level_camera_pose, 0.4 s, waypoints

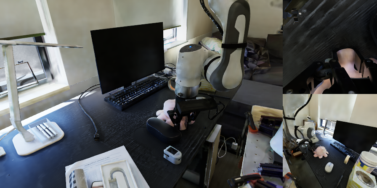R 150 469 638, -2 100 9, -98 0 -19, 33. Camera 483, -2 43 90, 100 5 0
R537617410498600509402500481033

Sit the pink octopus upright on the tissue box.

R538612411498600509402500481000
